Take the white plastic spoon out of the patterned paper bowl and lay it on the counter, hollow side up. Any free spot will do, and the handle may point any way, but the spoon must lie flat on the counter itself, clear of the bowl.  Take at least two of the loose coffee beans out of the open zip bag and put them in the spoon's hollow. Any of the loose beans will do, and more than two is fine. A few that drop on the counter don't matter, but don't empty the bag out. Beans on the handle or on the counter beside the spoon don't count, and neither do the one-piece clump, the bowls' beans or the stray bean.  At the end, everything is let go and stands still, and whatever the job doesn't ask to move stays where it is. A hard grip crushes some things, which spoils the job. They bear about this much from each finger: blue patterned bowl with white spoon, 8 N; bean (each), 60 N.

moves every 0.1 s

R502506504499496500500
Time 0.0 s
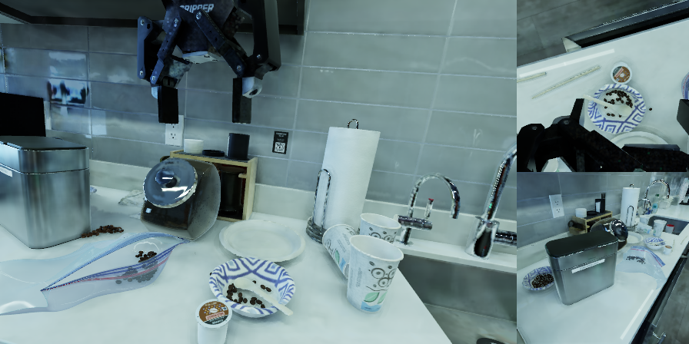C510 R487504308508600499412508546088e400425222

R504512507498493500500
R509525515496485501500
R515536522495479501500
R520544528493474501500
R524549530492472501500
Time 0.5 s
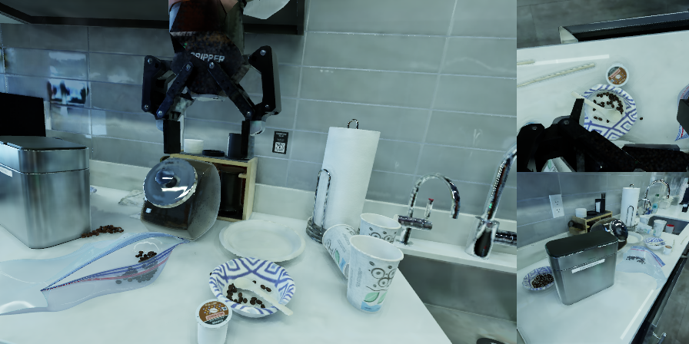C510 R488514313506600496404507527088e405425229

R526549532491470500460
R528548533491470500460
R528547533492469500460
R529546533492469500460
R529546533492469500463
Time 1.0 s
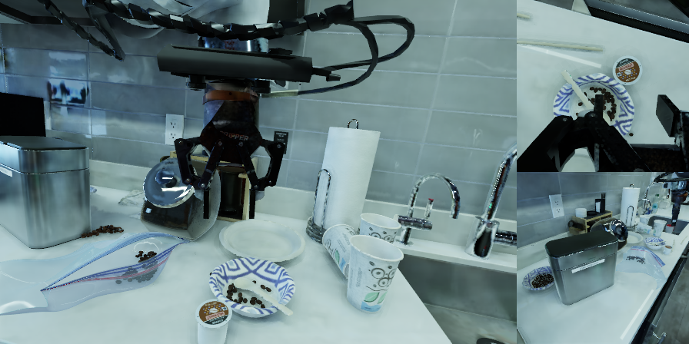C510 R495533323507599488401506490050e416428245

R529546533492469500473
R529546534492469500482
R528546535492469500492
R527543534492471499500
R525540532493473499500
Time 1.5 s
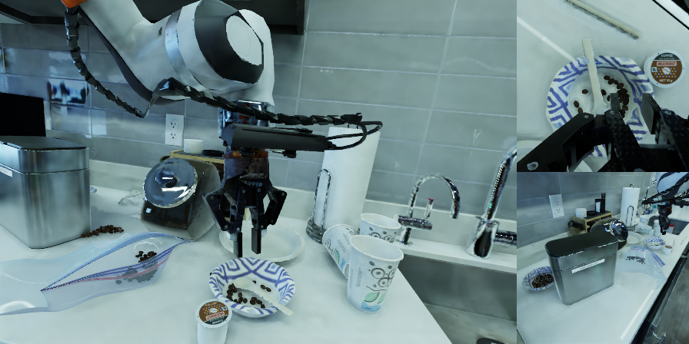C510 R501549332510598482409501458028e425434260

R521530526494479499500
R518520520496484499500
R514509514498490499500
R511501510500494499500
R509497507500496498500
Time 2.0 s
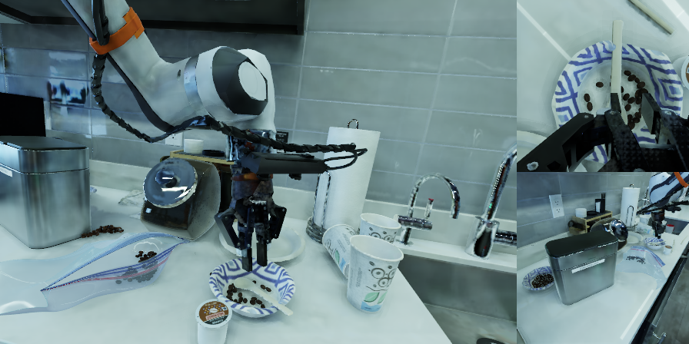C510 R505559338512597479418498442028e430440268

R507496505500497498500
R506496504
R505497503
R504498503
R503499502
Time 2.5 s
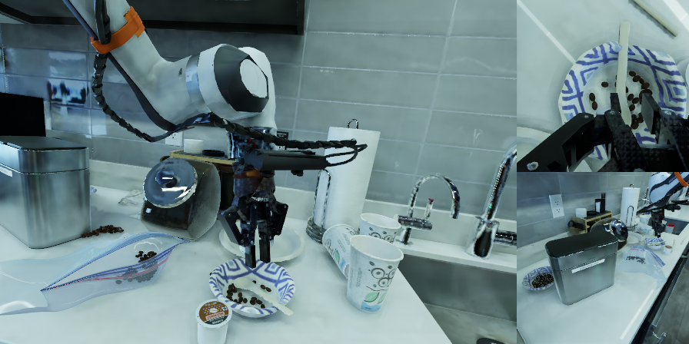C510 R506558339514597479419499441028e430440268

R502500501
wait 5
R502510496
R504519494
R505525491
R504524490
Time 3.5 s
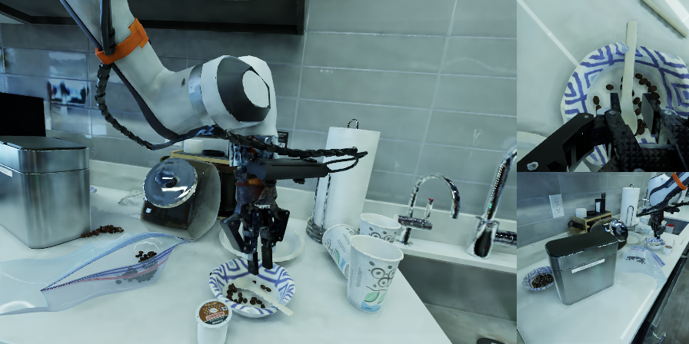C510 R508562339515597479420499440028e431442270

R503521489
R501516490
R500513491
R500509492
R500509492
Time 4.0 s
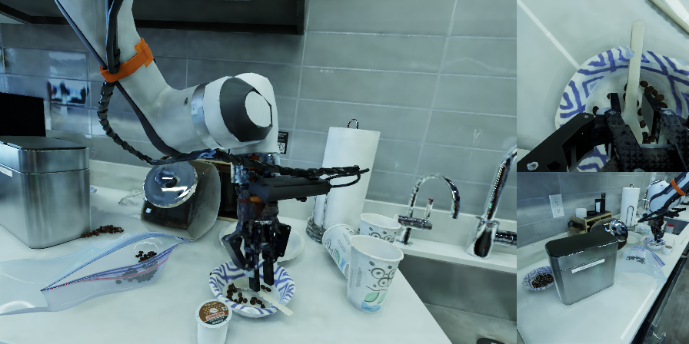C510 R509568338515597479420499440028e433444271

R500509492
R500509492
R500510492
R499507492
R499505493
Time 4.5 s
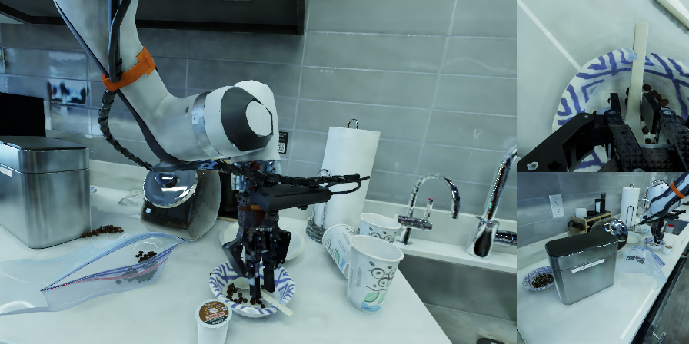C510 R509571337514597479420499440028e434445272

R499502493
R498501493
R498500493
R498500494
R498500494
R498499495
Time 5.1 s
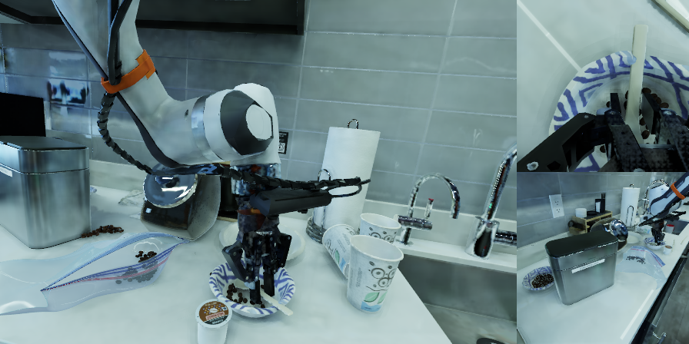C510 R509572336514597479420499440028e434445272

R498497497
R498496498
R498496499
R499497500
hold
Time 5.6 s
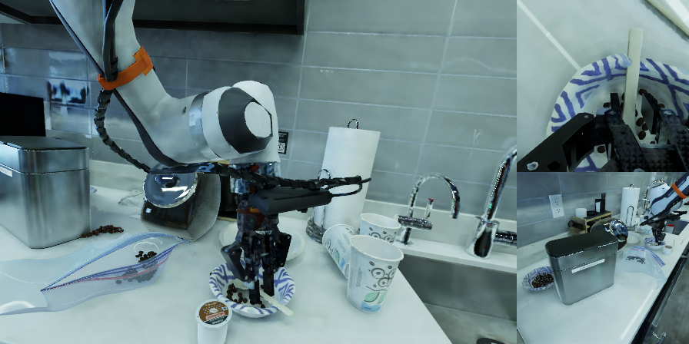C510 R509571335515597479420499440028e434444271

hold
hold
hold
R500501500500500500472
R500501501500500500472
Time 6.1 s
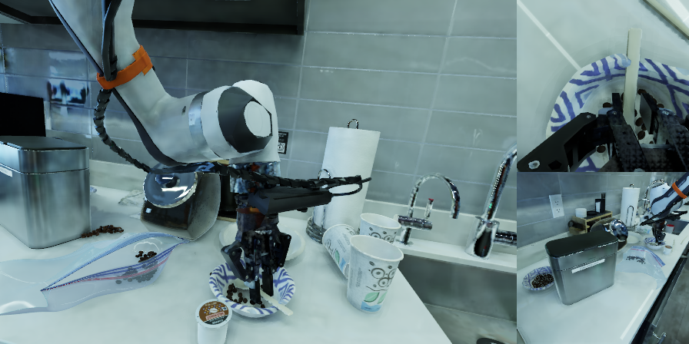C510 R509571335515597479420499440025e434444271

R500501501500500500475
R500501501500500500485
R500501501500500500489
R500501501500500500489
R500501501500500500489
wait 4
R500488501
R500476500
R492457496503496503490
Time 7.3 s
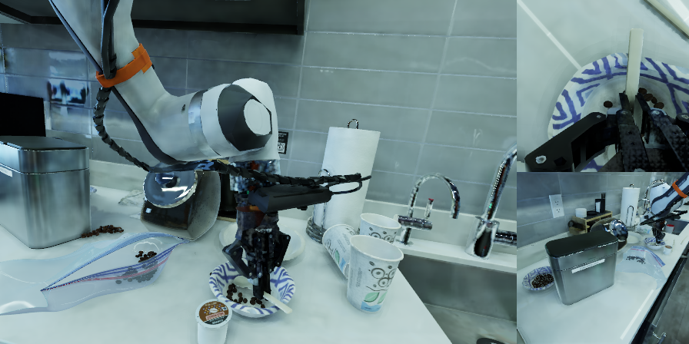C510 R509569336515597480420500440011e433443270

R484442491505493506490
R470450482505491508490
R457465473506490510490
R448481467506490510490
R454492471505492509490
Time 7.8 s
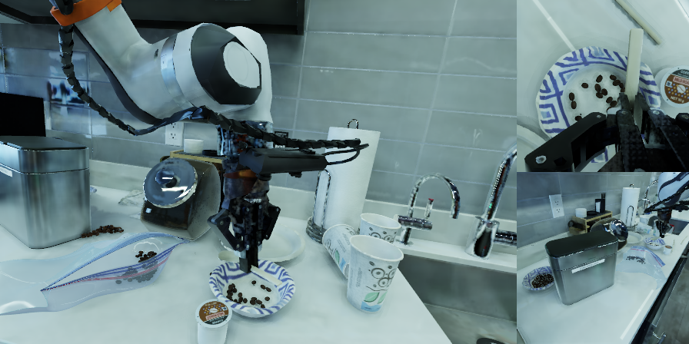C510 R500556331511598486426499433011e426434259

R455496473506492508490
R456497475506492508490
R453497474507491508490
R461495478507492507490
R460498477507492507490
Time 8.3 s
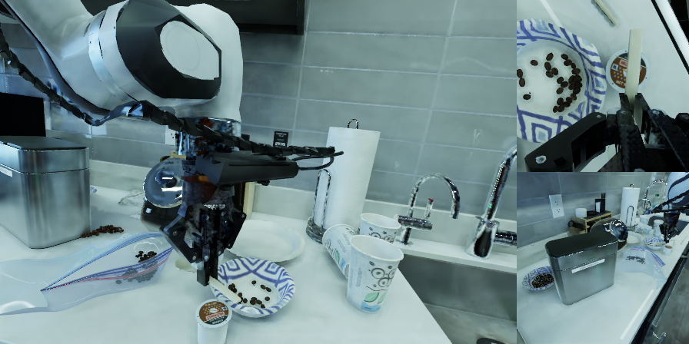C510 R486557324505599491432497427011e419429250

R460502476508491507490
R456506475509490508490
R465505480507492506490
R476514486506493505490
R486520493506494504490
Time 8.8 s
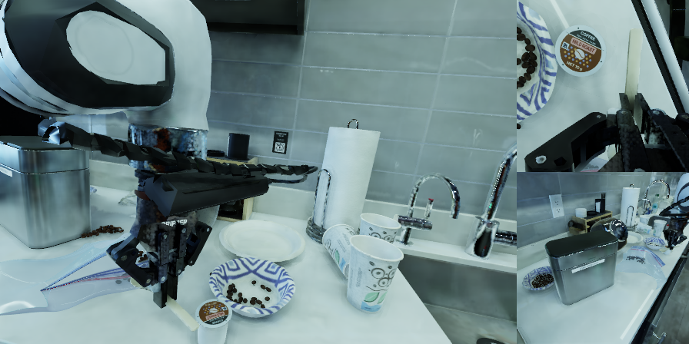C510 R474561317500600497438497421011e414427243

R491526497506495504490
R495527499505496504490
R498523500504497504490
R501519502503497503490
R503516502502498502490
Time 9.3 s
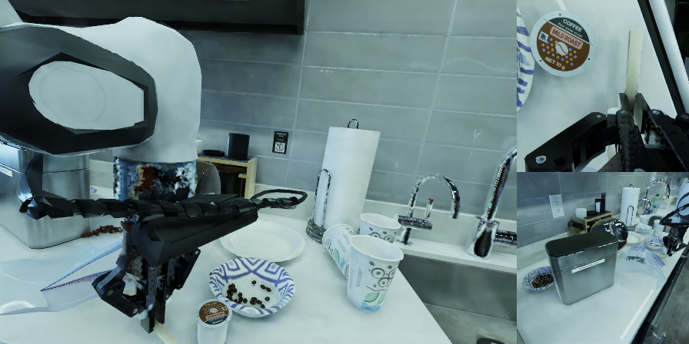C510 R471569316498600500441498419011e416427246

R504514503502498502490
R504513502502499502490
R504512502502499502490
R504511502502499502490
R504511502502499502490
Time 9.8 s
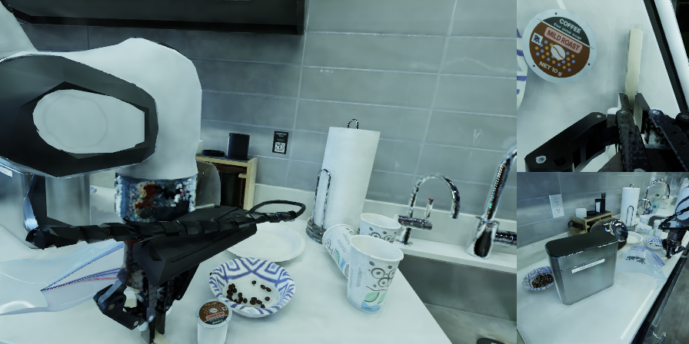C510 R471573316498600500441498419011e418429248

R504509502502499502490
R504506502502499502490
R504504502502499502490
R504502502502499502490
R504501503503499502490
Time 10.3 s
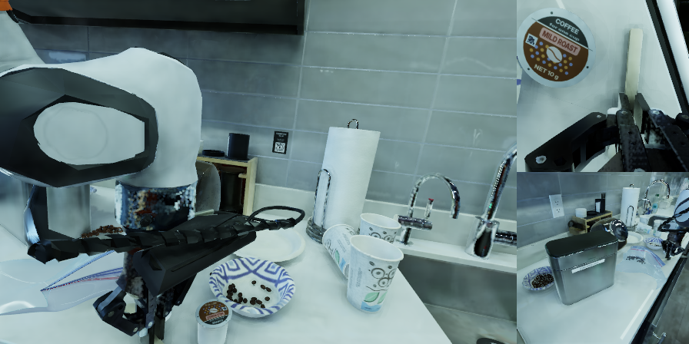C510 R471575316497600500441498419011e419429250

R504500503503499501490
R504501502
R503501501
hold
hold
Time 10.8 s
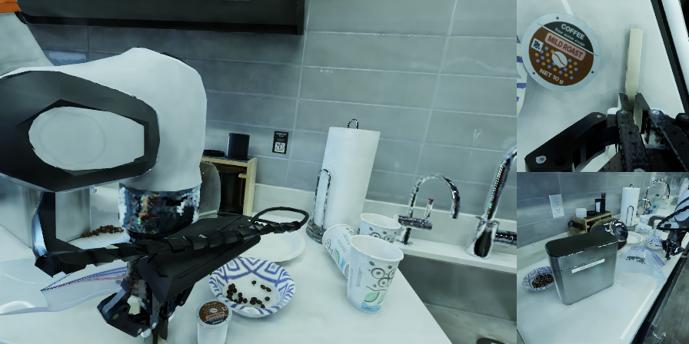C510 R472575316496600502442499419011e419429250

hold
hold
hold
R500499501499500500515
R500499501499500500515
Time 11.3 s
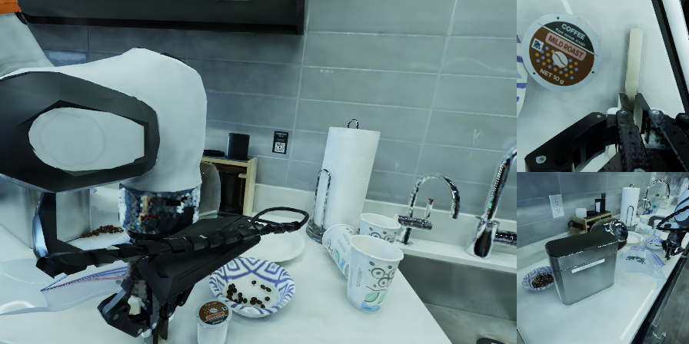C510 R472575316496600502442500419011e419429250

R500499501499500500515
R500500500499500500507
hold
hold
hold
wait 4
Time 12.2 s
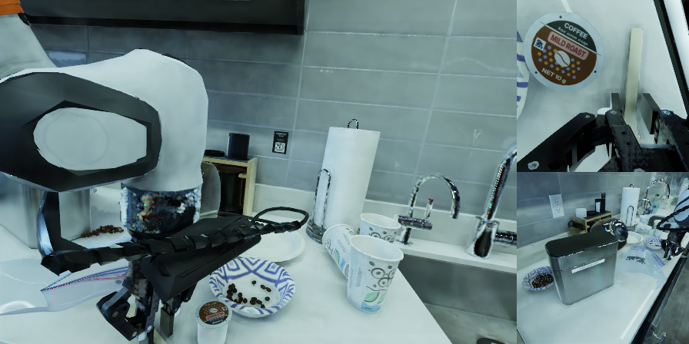C510 R472575316496600502442499418026e419429250

R500487499
R500476500
R499454500502500502500
R498436500504500504500
R488429511506500506500
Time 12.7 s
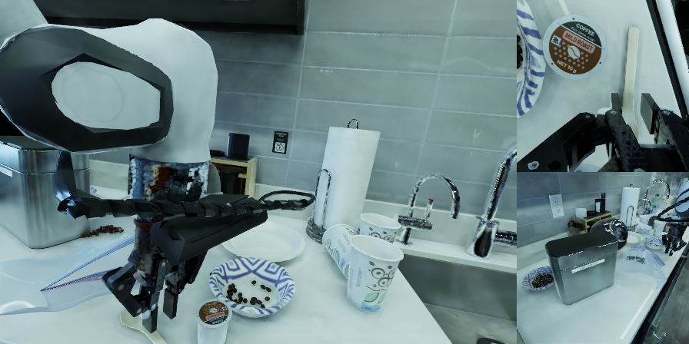C510 R473566317494600501442497419026e416428246

R477429524508499508500
R468448534509498509500
R464467539508497509500
R465483539507497508500
R473492530505498507500
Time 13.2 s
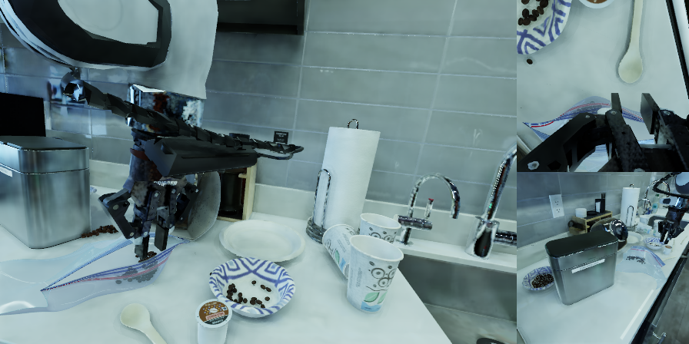C510 R464549328486599508443499418026e410426239

R477496527504498506500
R482497525504499505500
R483498524504499505500
R484498522503499505500
R486498519503500504500
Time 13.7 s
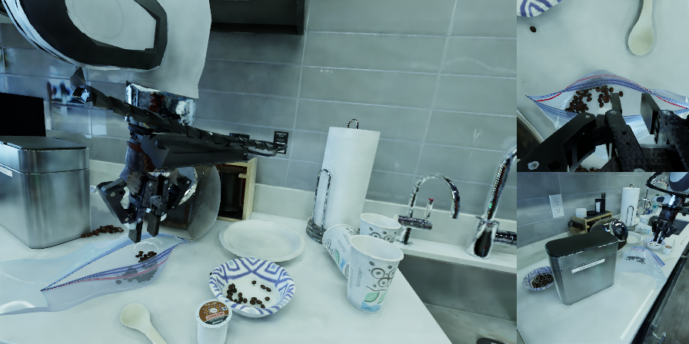C510 R458548336483598510444498417026e410426241

R488498517503500504500
R489498515503500504500
R490498514503500504500
R490499514503500503500
R490499514503500503500
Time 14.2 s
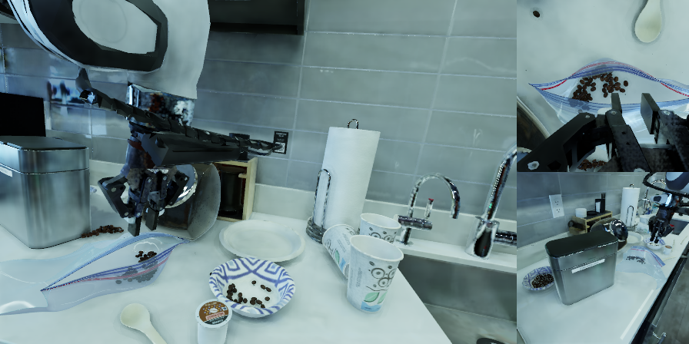C510 R456547339481598511445498417026e411426243

R491499511502500503500
R493499509502501503500
R495499507502501503500
R495499506502501503500
R495499506502501503500
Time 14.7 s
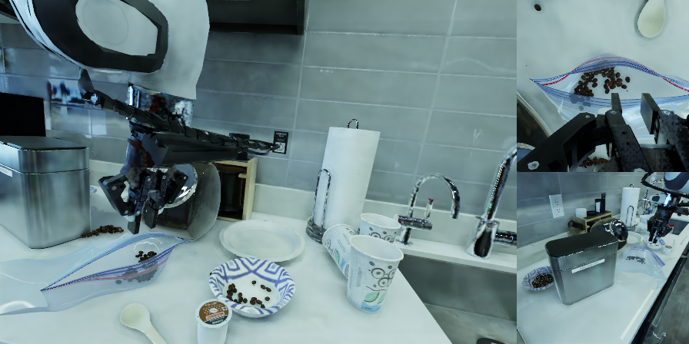C510 R455547340480597511445498416026e411426244

R495499505502501502500
R496499504
R498500503
hold
hold
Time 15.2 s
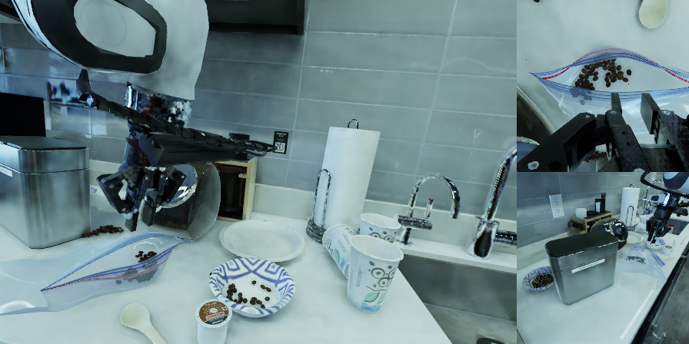C510 R453547342479597512444498417026e411426244

R502500500
R502500500
R502501500
hold
hold
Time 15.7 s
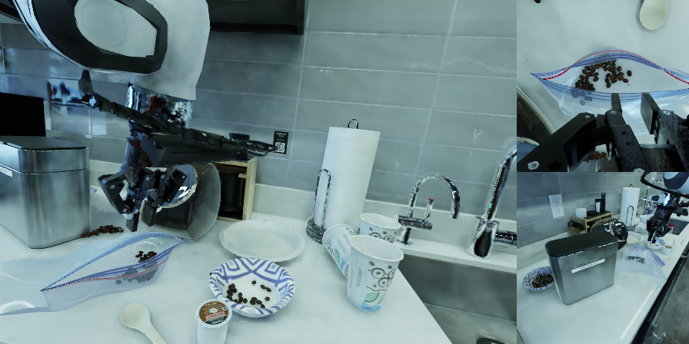C510 R454547342479597512445498417026e411426244

hold
hold
R501514501502500502500
R502528502503499503500
R502542502503499504500
R502552500502499505500
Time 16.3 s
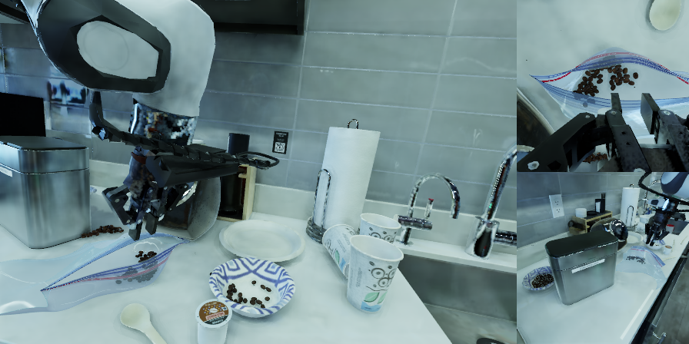C510 R454553343475596516445499416026e414428248

R501544499501499504500
R500543499
R499541500
R493530502498500496524
R488521503496500492524
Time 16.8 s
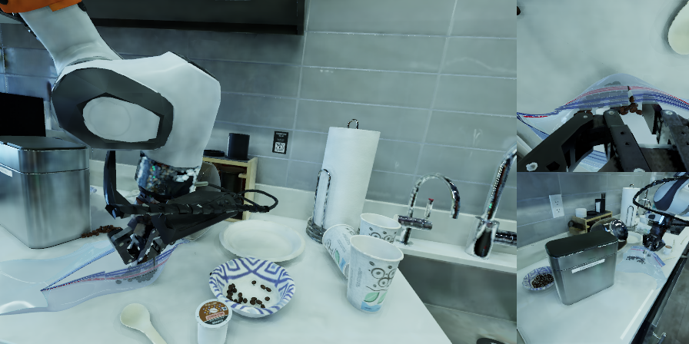C510 R454569344473595516446498416034e419431257

R479511505493500487520
R474505504490500483511
R477501501491500486500
R480501499492501487500
R486502496493502487500
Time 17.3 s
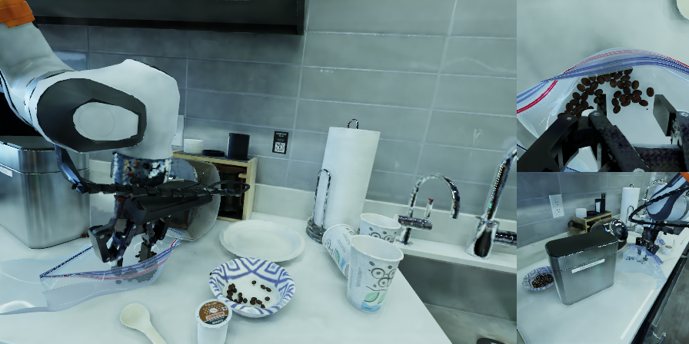C510 R446571347487599506447498415050e416432260

R493502494494502489500
R496505493496502491500
R499508493497502493500
R502510493497502494500
R502510493498502495500
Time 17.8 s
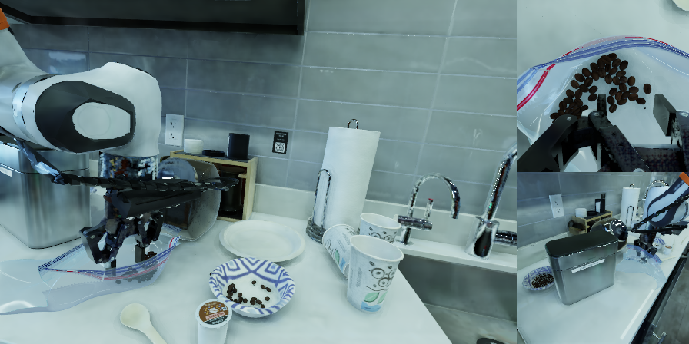C510 R444573347494600502447498415050e415432261

R502510495498502496500
R502510495499501496500
R502510495499501496500
R502508496499501496500
R501505495499501497500
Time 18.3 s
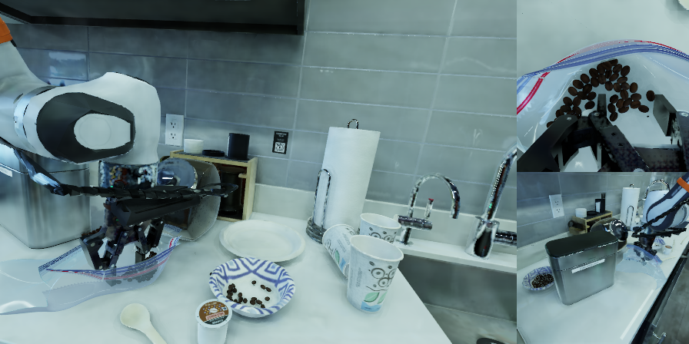C510 R444576347494600501447498415050e416433263

R501503495499501497500
R501503495499501497500
R501503495499501497500
R501503495499501497500
R501503495499501497500
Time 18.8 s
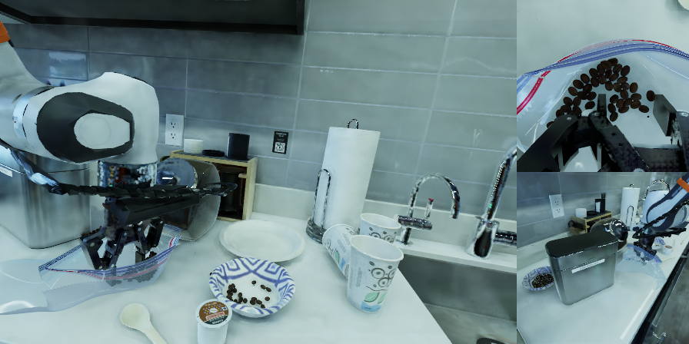C510 R445576347496600501447498416050e416433263

R501503495
R501503495
R501503495
R501503495
R501503495
R501503495
R501503495
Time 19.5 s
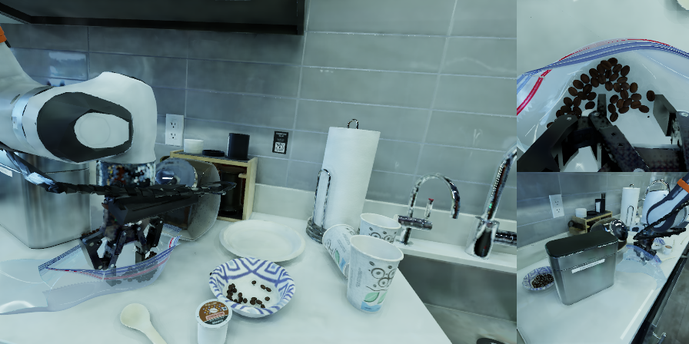C510 R445576347497600500446499416050e415433264

R501502495500501500482
R501501495500501500482
R501502495500501500467
R500502496500500500477
R500503497500500500471
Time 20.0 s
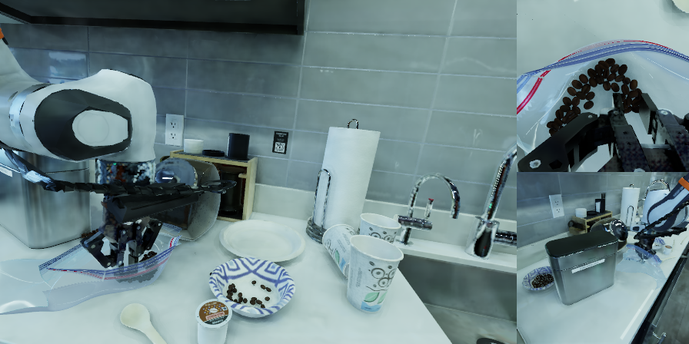C510 R445576347497600501446499416021e415433263

R500504497500500500477
R499504496499500500481
R499503497499500500488
R499503497499500500488
R499503497499500500488
